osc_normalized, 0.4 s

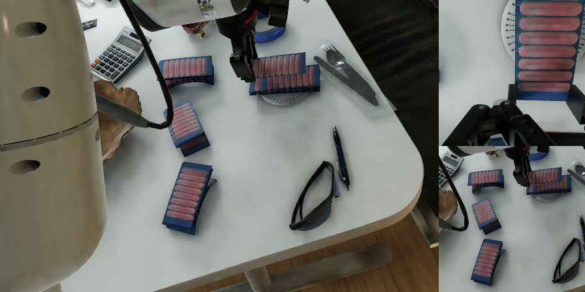R 628 15 54, 2 -1 -100, -100 -6 -2, 56. Camera -17 -219 717, 54 31 -78, 18 -95 -25

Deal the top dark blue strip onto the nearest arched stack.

[-0.001, 0.002, -0.003, 0.000, 0.000, 0.000, -0.01]
